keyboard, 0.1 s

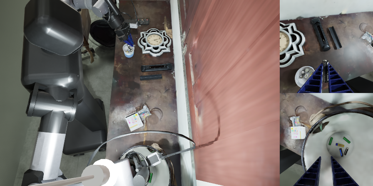R -1 850 16, 22 94 25, 42 14 -89, 26. L -44 913 693, 53 80 -28, -26 -16 -95, 13. Camera 1117, 0 93 38, 100 0 0

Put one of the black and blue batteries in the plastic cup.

R> f10 s10 k2 q1 j1 x1 L> a2 f4 w6 i2 e1 x13
